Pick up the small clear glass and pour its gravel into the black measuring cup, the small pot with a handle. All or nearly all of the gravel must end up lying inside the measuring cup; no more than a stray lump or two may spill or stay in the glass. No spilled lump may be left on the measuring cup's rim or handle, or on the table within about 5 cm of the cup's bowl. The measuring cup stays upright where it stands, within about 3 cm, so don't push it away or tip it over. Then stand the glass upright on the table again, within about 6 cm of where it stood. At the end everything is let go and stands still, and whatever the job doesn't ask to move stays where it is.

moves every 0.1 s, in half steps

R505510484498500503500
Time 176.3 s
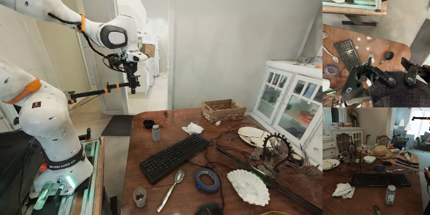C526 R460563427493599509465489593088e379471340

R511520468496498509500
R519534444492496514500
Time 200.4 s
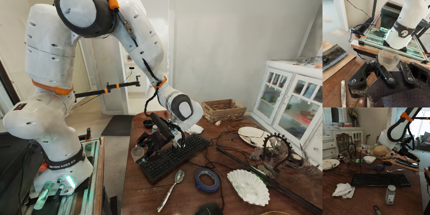C526 R471609347420547464451481585049e453483359

R520546427467512480490
R520556433472510484490
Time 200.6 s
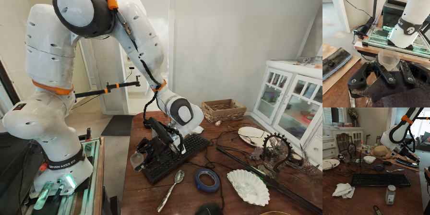C526 R472612341421548462452489587049e454483358

R520566437477506488490
R522574441480504490490
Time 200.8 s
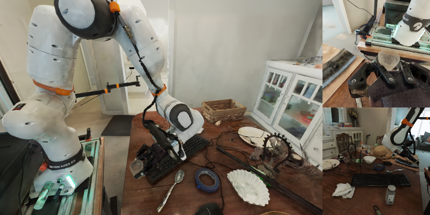C526 R472616336422549461453493588049e456485357

R522584451485502494490
R521590458488500496490
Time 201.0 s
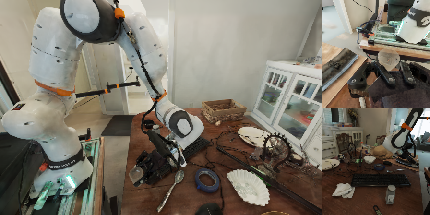C526 R472622332422549461452495588049e459488357

R522594464490500497490
R525598474490500497490
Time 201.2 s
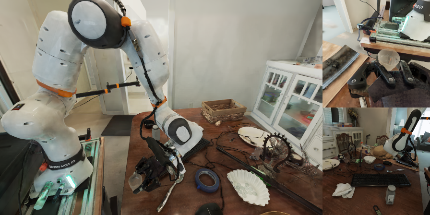C526 R471628329423549460452495587049e463491356

R529602482490502497490
R531592488490502497490
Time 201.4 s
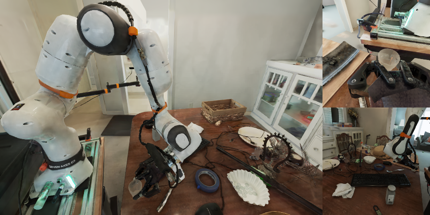C526 R470635328423549460452495587049e466495357

R533574492490502497490
R534558495490502497490
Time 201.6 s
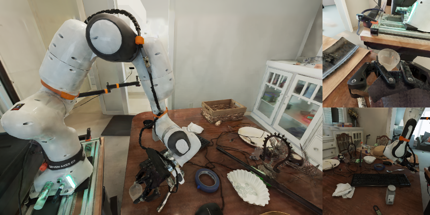C526 R470640327423549460452496587049e469499357

R532540497491502496490
R532528497491502496490
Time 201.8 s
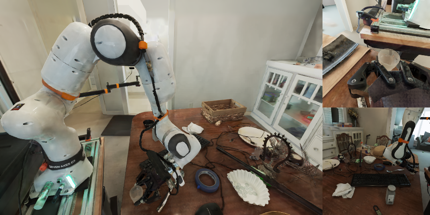C526 R471643327423549459451496587049e471501357

R531518498491502496537
R530514497491502496537
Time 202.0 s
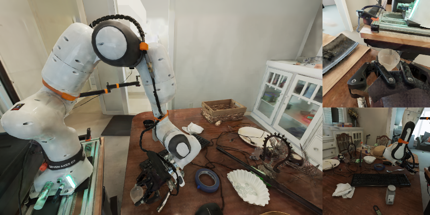C526 R471643327423549459451496587053e471501357

R528512499491502496537
R527512498491502496530
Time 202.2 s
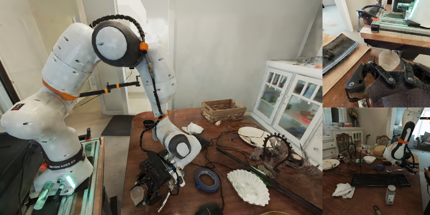C526 R471643327423549459451496587070e471501357

R526512499491502496520
R526512499491502496511
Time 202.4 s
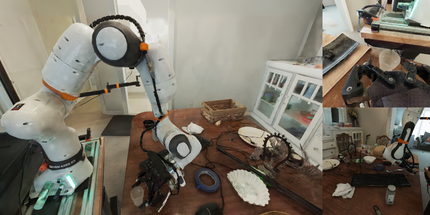C526 R472643327423549459452497587086e472502357

R521510498494502498500
R514508501
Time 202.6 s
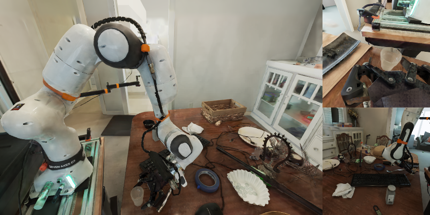C526 R474645327424549459452499588086e472503357

R507502500
hold
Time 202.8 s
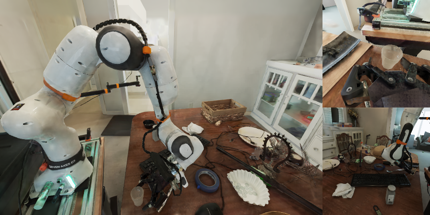C526 R475646327424549459452500588086e473504357

R497494500
R494490501
